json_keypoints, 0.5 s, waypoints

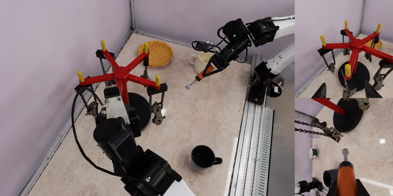R 258 -190 219, 48 62 -62, 1 -71 -70, 24. L 444 178 378, 61 -72 -33, -77 -64 -3, 54. Camera 242 413 885, 23 -50 -83, -91 -41 0
{"right": {"points": [201.0, -264.5, 293.8, 258.2, -174.5, 234.5, 258.5, -205.7, 203.7]}, "left": {"points": [370.4, 264.3, 417.6, 415.2, 154.1, 377.2, 472.3, 201.5, 379.4]}}

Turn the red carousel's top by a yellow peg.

{"right": {"points": [201.0, -264.5, 293.8, 258.3, -183.0, 226.2, 258.4, -197.2, 212.1]}, "left": {"points": [373.1, 263.5, 404.8, 413.6, 154.0, 358.4, 471.1, 201.2, 357.0]}}
